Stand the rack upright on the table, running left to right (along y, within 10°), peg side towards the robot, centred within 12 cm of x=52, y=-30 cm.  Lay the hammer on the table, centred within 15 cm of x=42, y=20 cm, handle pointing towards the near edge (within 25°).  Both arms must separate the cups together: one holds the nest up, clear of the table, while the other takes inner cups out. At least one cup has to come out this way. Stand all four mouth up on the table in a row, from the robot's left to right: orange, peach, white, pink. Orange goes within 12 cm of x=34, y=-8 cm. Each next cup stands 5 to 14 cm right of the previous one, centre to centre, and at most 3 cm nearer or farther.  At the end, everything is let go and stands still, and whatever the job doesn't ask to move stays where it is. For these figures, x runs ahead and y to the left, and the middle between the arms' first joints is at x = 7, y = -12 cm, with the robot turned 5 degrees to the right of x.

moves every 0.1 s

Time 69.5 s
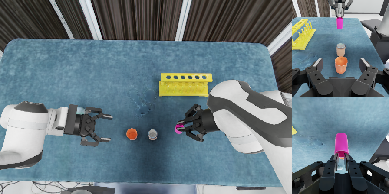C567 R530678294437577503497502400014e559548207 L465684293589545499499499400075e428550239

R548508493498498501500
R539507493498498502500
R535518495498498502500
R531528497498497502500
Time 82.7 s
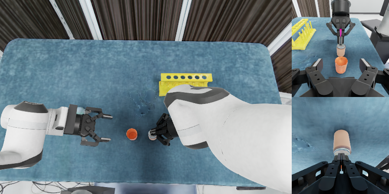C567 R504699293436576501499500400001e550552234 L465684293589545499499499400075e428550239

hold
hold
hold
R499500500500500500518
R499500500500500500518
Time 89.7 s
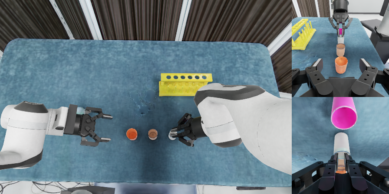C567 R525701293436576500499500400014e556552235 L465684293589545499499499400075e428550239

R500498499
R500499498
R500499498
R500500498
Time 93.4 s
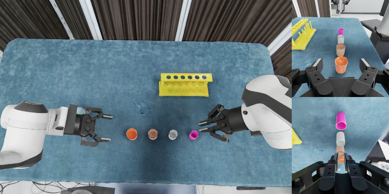C567 R548676292435576500499499400014e562548208 L465684293589545499499499400075e428550239

hold
hold
hold
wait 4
R500499500501501500540
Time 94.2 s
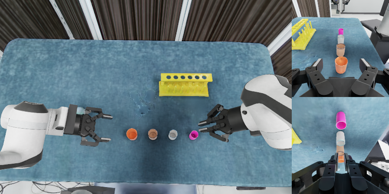C567 R548676292435576500499499400015e562548208 L465684293589545499499499400075e428550239

R500499500501501500540
R500499500501501500540
R500499500501501500532
R500499500501501500519
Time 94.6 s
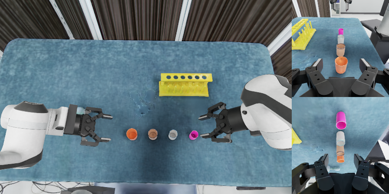C567 R548676292435576500499499400057e562548208 L465684293589545499499499400075e428550239

R500499500501501500507
hold
hold
hold
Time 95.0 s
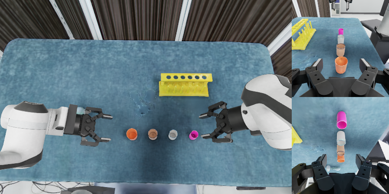C567 R548675293435576500499500400060e562548207 L465684293589545499499499400075e428550239

R500501498
R500502498
R500502498
hold
hold
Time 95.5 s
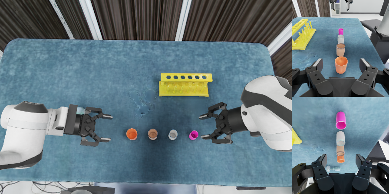C567 R547676292435576501499500400060e562548207 L465684293589545499499499400075e428550239

hold
hold
hold
hold
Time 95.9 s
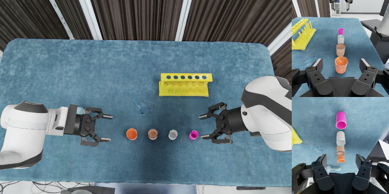C567 R547675292435576501498500400060e561548207 L465684293589545499499499400075e428550239

hold
hold
hold
hold
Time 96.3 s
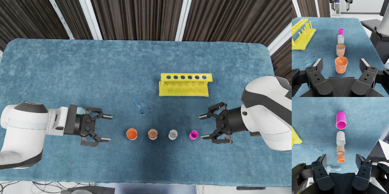C567 R547675292435576501498500400060e561548207 L465684293589545499499499400075e428550239

hold
hold
hold
hold
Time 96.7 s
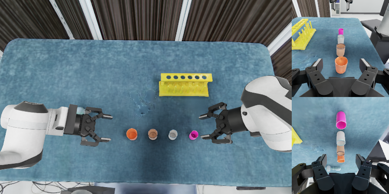C567 R547675292435576501499500400060e561548207 L465684293589545499499499400075e428550239

done
